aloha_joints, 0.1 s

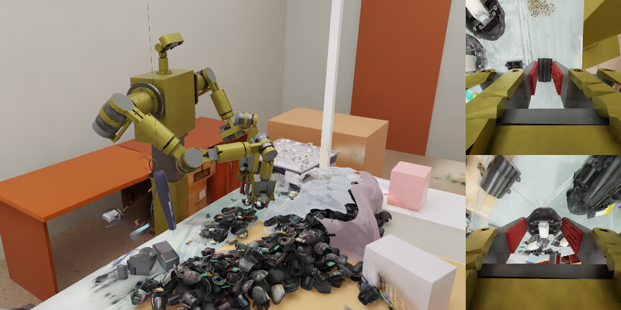R joints -41 99 -141 50 59 -83 -75, 483 -60 21, -22 42 -88, -89 -46 0, 55. L joints -119 -99 152 -93 -32 104 40, 369 69 19, -8 -19 -98, -93 38 0, 21. Camera 941 -1679 874, -32 88 -34, 94 34 0
[-2.085, -1.721, 2.651, -1.623, -0.561, 1.819, 0.694, 0.25, -0.718, 1.729, -2.463, 0.880, 1.032, -1.445, -1.309, 0.66]

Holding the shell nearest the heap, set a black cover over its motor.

[-2.085, -1.727, 2.638, -1.646, -0.561, 1.843, 0.682, 0.16, -0.713, 1.719, -2.490, 0.883, 1.060, -1.430, -1.304, 0.57]
